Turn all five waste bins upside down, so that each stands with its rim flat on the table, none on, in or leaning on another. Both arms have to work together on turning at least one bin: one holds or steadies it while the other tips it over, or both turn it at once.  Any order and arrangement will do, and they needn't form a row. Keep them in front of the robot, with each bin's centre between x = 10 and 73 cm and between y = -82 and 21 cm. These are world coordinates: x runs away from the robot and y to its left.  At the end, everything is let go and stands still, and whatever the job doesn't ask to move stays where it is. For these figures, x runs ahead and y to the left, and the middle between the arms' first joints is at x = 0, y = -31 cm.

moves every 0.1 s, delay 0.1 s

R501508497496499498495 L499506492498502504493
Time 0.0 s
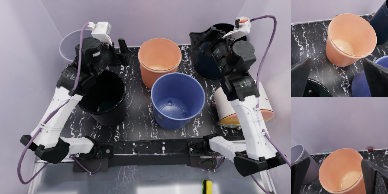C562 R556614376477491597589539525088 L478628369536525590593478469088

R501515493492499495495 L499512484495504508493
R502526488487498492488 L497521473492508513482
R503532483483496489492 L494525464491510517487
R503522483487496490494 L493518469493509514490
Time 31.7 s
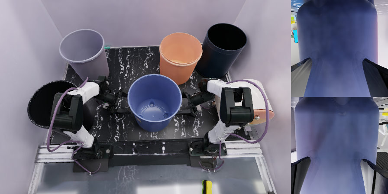C562 R540706340417552481523501403087 L483707342581557485522494597086

L502499491493499494500
L502499490493500494500
L502499490493500494500
L502499491493500495500
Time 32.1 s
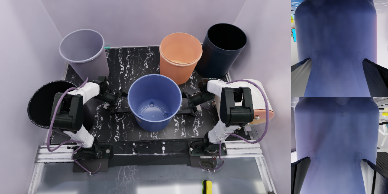C562 R540706340417552481523501403087 L483707342582555485522495598086

L501499494495500497500
L501498496497500498500
L500499497
L500500497
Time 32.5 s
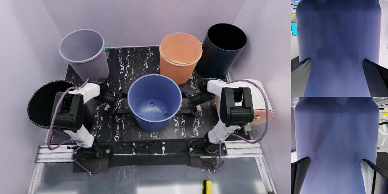C562 R540706340417552481523501403087 L484706340584551483521497598086

hold
hold
hold
hold
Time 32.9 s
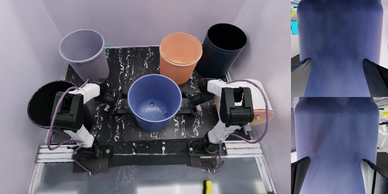C562 R540706340417552481523501403087 L484706340584551482521499598086

R495499501 L504500500
R491499501 L508500500501500502500
R488499501 L510500501
R487499502 L511499503
R489498504502501502500 L509497505503499500500
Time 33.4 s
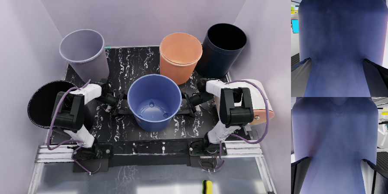C562 R538706339417553479523498403087 L486707338584551480522502597086

R489496504503501503500 L509496504504499499500
R489493503503500505500 L510492501505500497500
R487489501503500507500 L512488499505501495500
R484476501502499511500 L515475498506502492500
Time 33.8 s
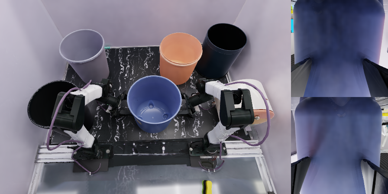C562 R537706338418553480523499403088 L487707338584551480521504598086

R481465500502500514500 L519462497506503488500
R481450501510499515500 L519448498514504487500
R481437501517499516500 L518437498521504487500
R482435502523498518500 L518437499527505486500
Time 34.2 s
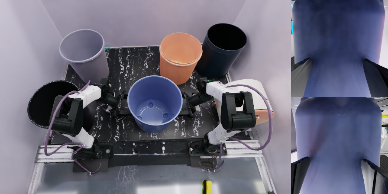C562 R537703338418555483523505403088 L487703337584551483521498598087

R482439503526497519500 L519442501530506485500
R483447504526495521500 L519450503531507485500
R484451505528494522500 L519456505534508484500
R485452504530492524500 L519458505537510483500
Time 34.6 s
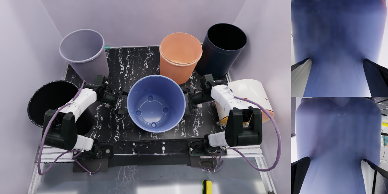C562 R537694337417556495523526406088 L487693337586550493521478595087

R485451501531490525500 L519459504539511483500
R485451497532487526500 L518461502540513483500
R485451495533485526500 L518461501541514483500
R485452492534483526500 L517461499543515483500
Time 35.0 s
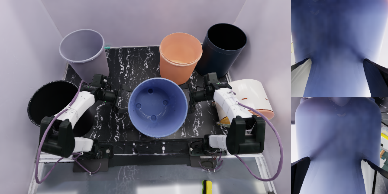C562 R537690340415552508523549416088 L488688339589546503521455587087

R485453490535481525500 L517462498544516483500
R485454488536480523500 L516463497545516484500
R485455487537479522500 L516463497545516485500
R485456484537479520500 L515465497546516487500
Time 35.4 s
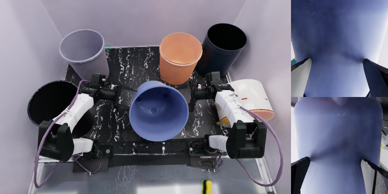C562 R538685342412544515524570433088 L489683339592538508522433570087

R485458482537478519500 L514467497547515489500
R485460481537478517500 L513469498547514490500
R485463480538478515500 L513471499547512491500
R485466480538478513500 L513473500547511492500
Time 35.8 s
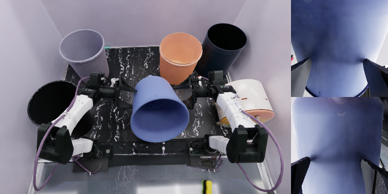C562 R538680342409536520525587457088 L489678338595530508523415547087

R486469479538478512500 L513474500548510493500
R486471479538478510500 L512475501548509493500
R486474478538479509500 L512476502548507494500
R486477478537479508500 L511477503548507494500
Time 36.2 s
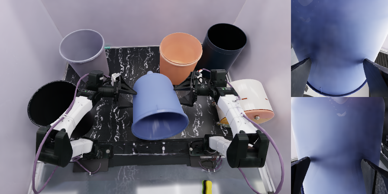C562 R537676342407528522526596486088 L490676337597524508522404519087

R486479478537480507500 L511477504549506494500
R486481479538480506500 L510476504549506495500
R486483480538480505500 L510476503549506495500
R486485480538479504500 L510476503549506495500
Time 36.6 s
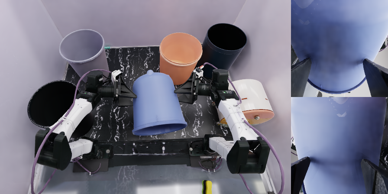C562 R537674341406522524526595514088 L490675336597521509521403491087

R486486481539480503500 L510476503549506495500
R487490481539480503500 L510477502549506495500
R487491481539480502500 L510477501549506496500
R487492482540480501500 L510477500550507496500
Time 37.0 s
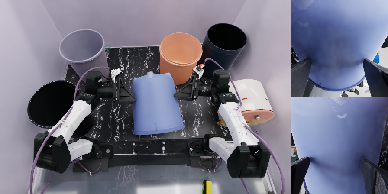C562 R537673339404518523526587541088 L490676335598519510521410463087

R487493484541481501500 L511477499550508497500
R488495485541481501500 L512479497549509497500
R489496485540482501500 L512480496549510498500
R489496486540482500500 L513481493548511498500
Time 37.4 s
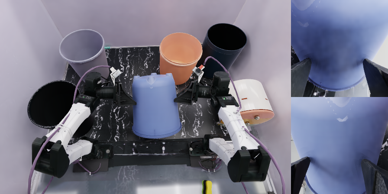C562 R536675338403514520524571566089 L489677336597519513523426437087

R489497486541482500500 L513482492547511499500
R489499486541482500500 L513484490546511499500
R489500486540482501500 L514485489546512499500
R489501486541483501500 L514486488546512498500
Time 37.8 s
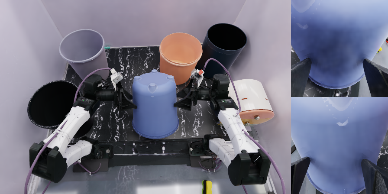C562 R536678337403513518522549584089 L490679335596522516525450417087

R490500487542484501500 L515486488546512498500
R490499487543485502500 L515486488546512496500
R490498488544486503500 L515484490548511494500
R490502491540487503500 L515485494545511492500
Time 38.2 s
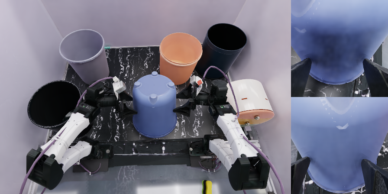C562 R536684335402512517520525595089 L490685332595525519526475407087

R490504494537487503500 L516485497542511491500
R490504497528488503500 L516484501533510490500
R491505498520489503500 L515484503526510489500
R491505499514490502500 L515483504520509489500
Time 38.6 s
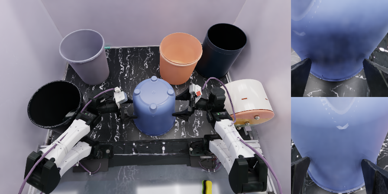C562 R536691335402509517518507598089 L490693331594525522525493403087

R492503499512491502500 L514482504518509490500
R492500496510491502500 L514483501515509491500
R493499496508492503500 L511486499512508492500
R494499495507492502500 L510488497510508493500
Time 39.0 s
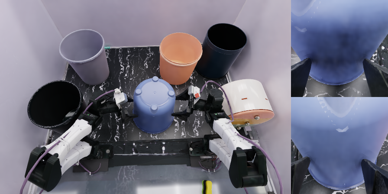C562 R536695337402509518519502598089 L490695334594521525526498403087

R494500495506492502500 L509491496508508494500
R495501495504493502500 L508493496506507495500
R496503495503494502500 L507495496505507496500
R497504495502494501500 L506497496504506497500
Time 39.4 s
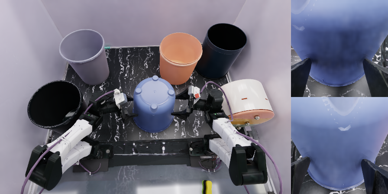C562 R536696338402508519519499598089 L490695336595519527527501404087

R497505495500495501500 L505499495503506497500
R497505494499495501500 L505499495502506498500
R497505494499495501500 L505499494502506498500
R497504494500495501500 L505499494502506498500
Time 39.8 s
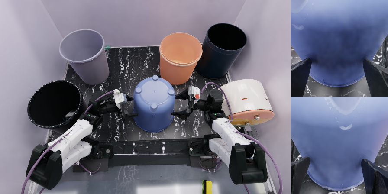C562 R536696338402507519519498598089 L490695336595518527527502404087

R497504494499495501500 L505499494501506498500
R497504494499495501500 L505499494501506498500
R497504494499495501500 L505499494502506498500
R497504494499495501500 L505499494502506498500
